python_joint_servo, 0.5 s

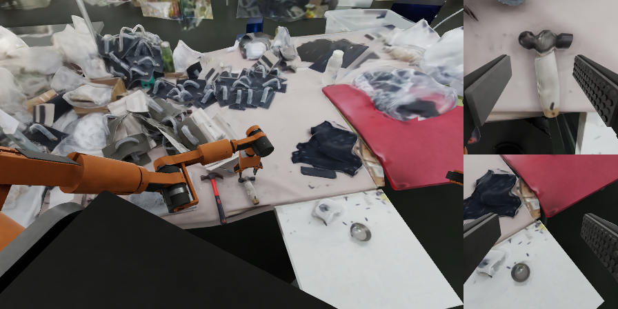R joints 134 -76 -83 -101 15 99 -6, 620 -393 443, 74 1 -67, 2 -100 1, 72. L joints -125 -100 130 -48 -6 77 -75, 605 221 109, 15 8 -99, 60 -80 2, 59. Torso joints 108. Base. Head 27 50. Camera 51 26 942, 58 29 -77, 44 -90 -1
right.servo_j([2.333, -1.319, -1.443, -1.768, 0.267, 1.726, -0.097])
right.gripper.move(0.072)
left.servo_j([-2.175, -1.747, 2.271, -0.830, -0.106, 1.346, -1.313])
left.gripper.move(0.059)
torso.move(0.108)
base.move(0.000, 0.000, 0.000)
head.move(0.469, 0.878)

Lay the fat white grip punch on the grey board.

left.servo_j([-2.057, -1.676, 1.800, -1.283, 0.157, 1.679, -0.955])
left.gripper.move(0.061)
head.move(0.468, 0.878)
